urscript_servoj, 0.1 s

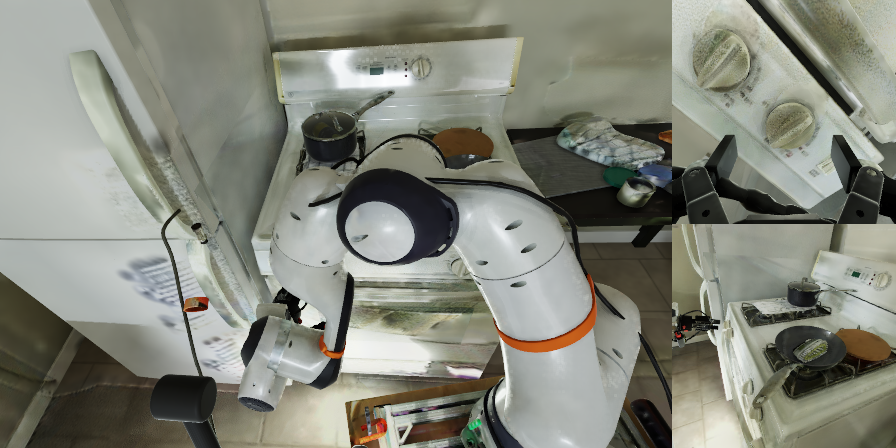R joints 43 39 28 -127 -103 88 111, 398 398 -49, 95 -21 -22, 0 71 -71, 76. Camera -149 286 700, 69 -1 -72, -11 -99 -9
servoj([0.7520, 0.6776, 0.4815, -2.2109, -1.7943, 1.5397, 1.9440])
rq_move(26)

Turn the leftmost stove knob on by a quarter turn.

servoj([0.7579, 0.6852, 0.4780, -2.2084, -1.8190, 1.5341, 1.9693])
rq_move(25)
